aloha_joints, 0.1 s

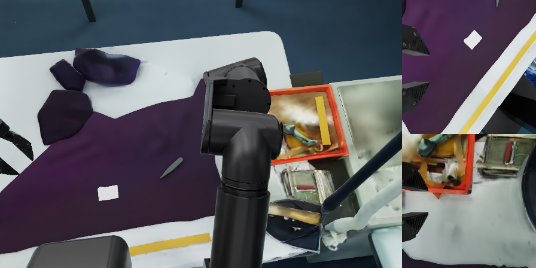R joints 52 -167 6 -80 23 -42 1, 472 -389 81, 6 -21 -98, -9 97 -21, 35. L joints -104 55 -106 -85 27 -16 -91, 420 228 195, -27 -26 -93, -71 71 0, 43. Camera -15 -182 1212, 41 -5 -91, -12 -99 0
[-1.817, 0.960, -1.841, -1.490, 0.479, -0.271, -1.592, 0.40, 0.905, -2.919, 0.101, -1.405, 0.395, -0.740, 0.025, 0.32]

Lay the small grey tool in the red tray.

[-1.817, 0.960, -1.841, -1.490, 0.479, -0.271, -1.592, 0.40, 0.817, -2.903, 0.042, -1.599, 0.048, -0.576, 0.300, 0.32]
